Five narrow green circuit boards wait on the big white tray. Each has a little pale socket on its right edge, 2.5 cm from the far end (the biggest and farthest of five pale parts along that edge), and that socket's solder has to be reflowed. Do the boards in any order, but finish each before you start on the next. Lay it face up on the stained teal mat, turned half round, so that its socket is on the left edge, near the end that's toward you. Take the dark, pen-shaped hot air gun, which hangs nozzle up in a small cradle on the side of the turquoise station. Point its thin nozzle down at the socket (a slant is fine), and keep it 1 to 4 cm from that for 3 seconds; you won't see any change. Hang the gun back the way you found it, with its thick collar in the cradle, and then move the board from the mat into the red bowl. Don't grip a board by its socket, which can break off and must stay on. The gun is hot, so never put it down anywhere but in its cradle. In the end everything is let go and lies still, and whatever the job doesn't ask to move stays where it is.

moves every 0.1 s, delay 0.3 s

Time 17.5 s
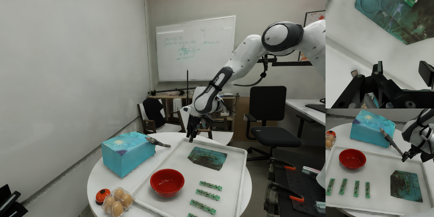C516 R535619478475597503513506401060e619483420

R451503511505478509500
R452503510505478508500
R452504509504478508500
R465508505503483505500
R467509505503484505500
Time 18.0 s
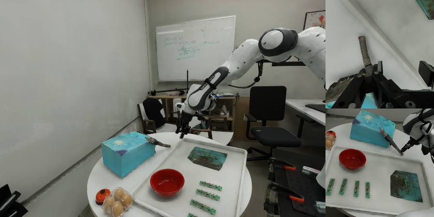C516 R519613483463593502535515408060e620489426

R469510504503485505500
R468509502503485505500
R475511501502489503500
R478512500502490502500
R480513499502490502500
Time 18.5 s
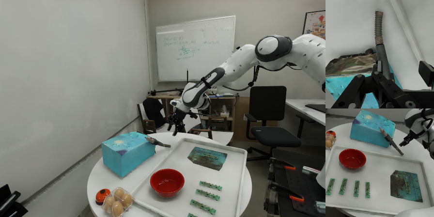C516 R507610486455589498549523416060e620496430

R481513498502490502500
R483513497502491502500
R484513497502492501500
R485514497502492501500
R485513496502492501500
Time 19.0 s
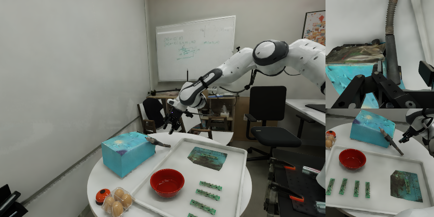C516 R501608488452587495555526421060e619501432

R486514496501493501500
R488515495501494500500
R491516495501495500500
R493517494501496499500
R494517493501496499500
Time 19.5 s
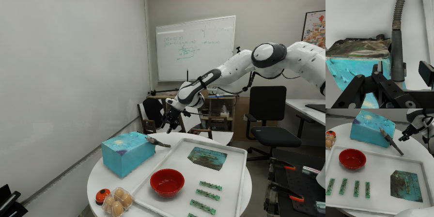C516 R498607489450586494559529424060e618504433

R495516492501496499500
R495516492501496499500
R495514493501497499500
R495510496
R496505499
